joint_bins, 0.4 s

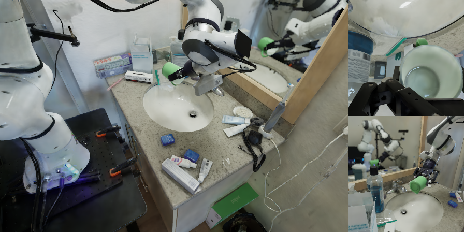R joints -21 14 9 -119 44 106 -134, 517 69 164, -13 74 -66, -99 -17 1, 76. Camera 157 -500 589, 37 60 -71, 86 -51 2

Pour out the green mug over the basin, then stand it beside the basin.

127 128 129 128 128 128 128 106
